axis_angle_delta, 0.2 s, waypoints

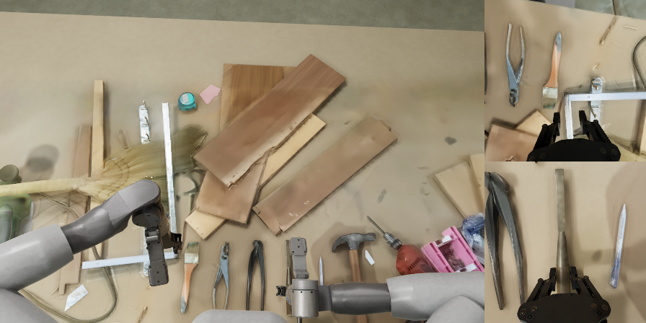R 262 -112 32, 22 2 -97, 6 -100 -1, 23. L 320 226 144, -14 -3 -99, -22 98 0, 31. Camera 67 12 1170, 46 3 -89, 7 -100 0

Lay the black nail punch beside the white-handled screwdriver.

right position: -0.2 0.0 -0.7; rotation: -0.67 0.20 -0.71 0.3; gripper: 0.0
left position: 0.0 0.0 0.0; rotation: -0.06 0.66 -0.75 0.1; gripper: 3.2
